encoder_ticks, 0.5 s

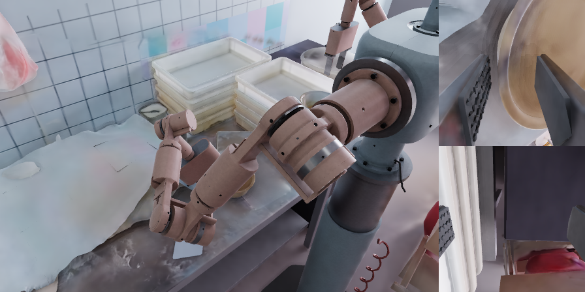R joints -41 58 78 -100 49 138 22, 428 -407 252, 1 1 -100, 4 -100 -1, 82. L joints -111 -63 129 -102 -61 87 -27, 374 274 62, -13 -48 -87, -23 -84 50, 31. Camera -238 761 898, 59 -48 -65, -63 -77 0
1577,2713,2937,906,2609,3616,2301,82,790,1337,3516,884,1354,3034,1741,31

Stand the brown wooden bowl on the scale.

1577,2713,2937,906,2609,3616,2301,82,785,1337,3528,897,1351,3029,1743,0
